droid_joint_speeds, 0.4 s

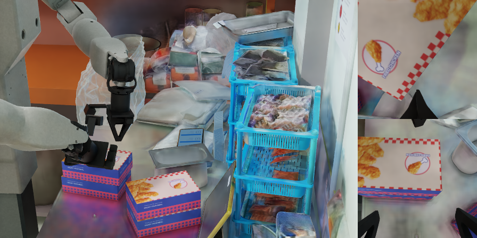R joints -10 -63 58 107 -20 -9 31, 341 -154 157, 9 70 -70, 99 -14 0, 90. L joints 21 31 -63 -101 -52 -12 80, 370 7 145, -7 -13 -99, -37 93 -9, 0. Camera 685 -1462 938, -8 89 -44, 100 9 0

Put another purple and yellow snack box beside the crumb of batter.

[-0.22, 0.12, -0.10, -0.35, 0.12, 0.18, 0.54, 0.00, 0.22, -0.24, -0.07, 0.30, 0.06, -0.30, 0.07, 1.00]
